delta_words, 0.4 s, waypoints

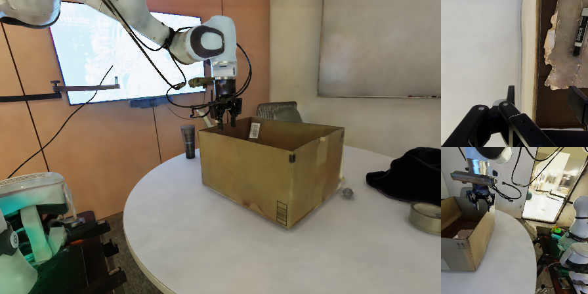R 14 163 766, 0 100 -1, 75 0 66, 60. Camera 462, -2 30 95, 100 6 0

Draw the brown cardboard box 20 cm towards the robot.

R right 1 down 65 tipaway 0 close 1
